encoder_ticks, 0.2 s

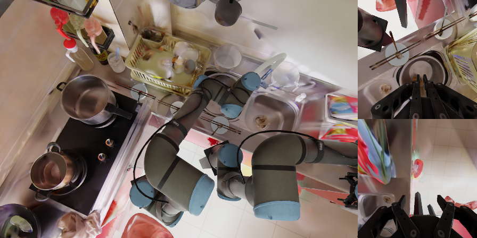R joints -205 -93 -100 -80 90 15, -331 -618 224, 0 4 -100, -76 65 3, 88. L joints -146 -112 -88 -69 99 197, 279 -339 159, 15 11 -98, 94 28 17, 13. Camera 27 32 1171, 24 -10 -97, -38 -92 0
-285,989,911,1136,3072,2222,88,390,776,1042,1260,3174,4292,13

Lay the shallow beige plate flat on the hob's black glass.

-285,989,911,1136,3072,2222,88,472,779,1065,1286,3128,4128,13
